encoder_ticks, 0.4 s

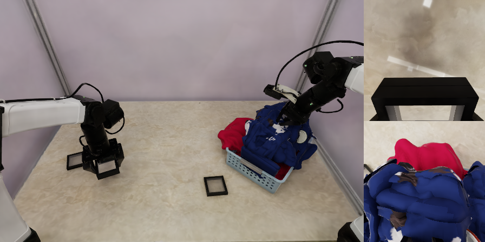R joints 5 92 87 -65 -22 -43, 348 -298 209, 29 40 -87, 80 -60 -2, 16. L joints -26 99 71 -62 0 -48, 272 262 77, 0 0 -100, 37 -93 0, 69. Camera -174 15 648, 77 0 -64, 0 -100 0
2108,3095,3043,1308,1803,1559,16,1748,3178,2852,1346,2052,1496,69

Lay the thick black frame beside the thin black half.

2158,3099,3234,1259,1832,1661,0,1631,3262,2944,1326,2054,1430,58
